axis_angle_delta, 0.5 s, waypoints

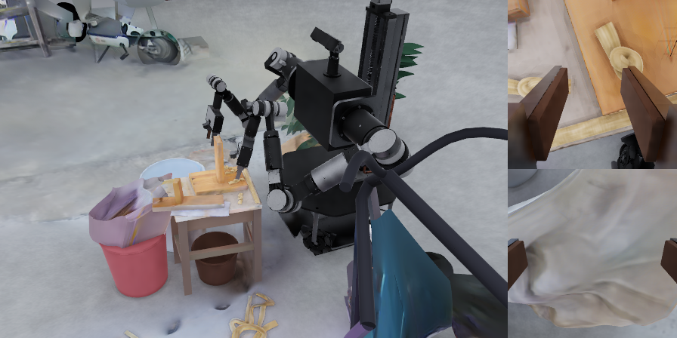R 403 -464 355, 23 2 -97, 0 -100 -3, 74. L 437 109 528, 25 -8 -97, -41 -91 -3, 29. Camera 868 1477 1529, -28 -78 -56, -94 34 0

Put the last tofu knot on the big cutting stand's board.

left position: 0.8 2.4 -1.3; rotation: 0.08 0.16 -0.98 33.0; gripper: 3.0
